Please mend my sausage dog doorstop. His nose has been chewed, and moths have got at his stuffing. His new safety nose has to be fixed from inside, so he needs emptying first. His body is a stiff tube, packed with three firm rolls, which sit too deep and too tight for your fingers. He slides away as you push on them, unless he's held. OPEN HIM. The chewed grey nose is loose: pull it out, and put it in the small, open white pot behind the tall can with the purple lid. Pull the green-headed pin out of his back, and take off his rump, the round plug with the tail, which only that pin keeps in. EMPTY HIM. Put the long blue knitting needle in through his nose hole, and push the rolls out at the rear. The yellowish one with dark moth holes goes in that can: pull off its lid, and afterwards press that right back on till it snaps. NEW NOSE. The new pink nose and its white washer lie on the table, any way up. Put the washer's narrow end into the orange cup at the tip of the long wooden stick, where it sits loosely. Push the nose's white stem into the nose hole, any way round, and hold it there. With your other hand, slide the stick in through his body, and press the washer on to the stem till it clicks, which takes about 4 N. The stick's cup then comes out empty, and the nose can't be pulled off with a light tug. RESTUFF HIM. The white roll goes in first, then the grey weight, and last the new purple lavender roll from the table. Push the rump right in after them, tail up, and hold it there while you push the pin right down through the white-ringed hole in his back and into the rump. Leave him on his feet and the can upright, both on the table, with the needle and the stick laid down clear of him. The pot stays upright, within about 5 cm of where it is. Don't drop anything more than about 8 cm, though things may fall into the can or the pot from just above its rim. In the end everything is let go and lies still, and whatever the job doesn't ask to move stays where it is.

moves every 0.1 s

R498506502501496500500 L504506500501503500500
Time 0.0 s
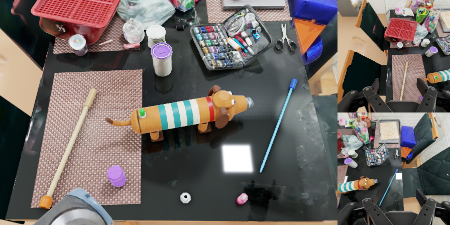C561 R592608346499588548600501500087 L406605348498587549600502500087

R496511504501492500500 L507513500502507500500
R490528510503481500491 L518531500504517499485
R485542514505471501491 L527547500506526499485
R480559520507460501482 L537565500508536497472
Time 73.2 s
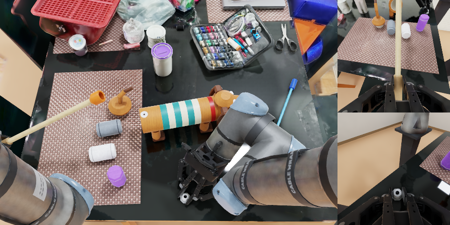C561 R505710301451571449427500569026 L386692335557582510518500402021

R500500501500500500474
hold
R500494501
R500488501501500500490
R499485504507500494490
R498482507513501488490
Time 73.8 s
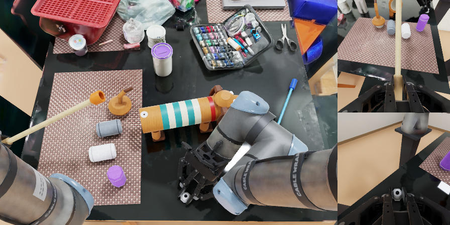C561 R505709301452572450427500569026 L386692335557582510518500402021

R497487511522502479490
R496491514529504472490
R495495517534505466490
R495496519537505464490
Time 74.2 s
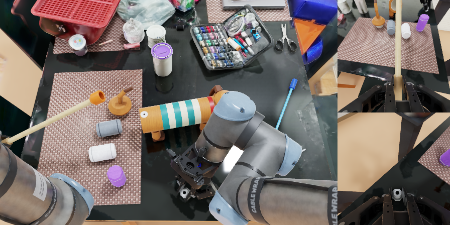C561 R504707303470590467429502570026 L386692335557582510518500402021

R494496521539505462490
R494495521539505461490
R494495521539505461490
R493494521539504460490
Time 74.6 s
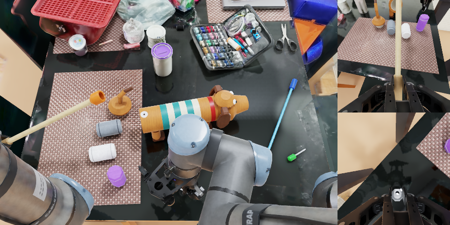C561 R504707308502600498433502574026 L386692335557582510518500402021

R493493520538504461490
R493494519536503462490
R494498516530503468490
R495503512524502475490
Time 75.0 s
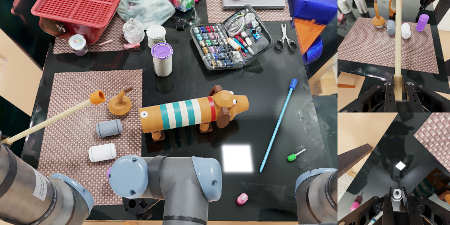C561 R503706313533591526436501577026 L386692335557582510518500402021

R496510508516501484490
R497515505509500490490
R497513502505500495515
R498510501502500498515
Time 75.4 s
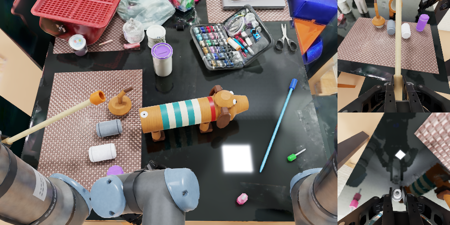C561 R502709314543583535436500577026 L386692335557582510518500402021

R498506500501500499515
R498503500501500500515
R498501500501500500512
hold
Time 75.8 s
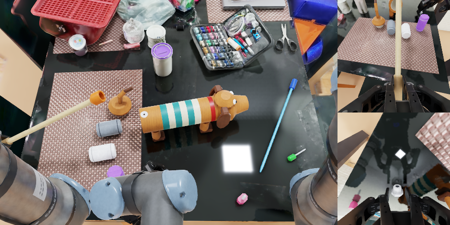C561 R502710314543583536436500577041 L386692335557582510518500402021

hold
hold
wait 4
R502494501
R502487501
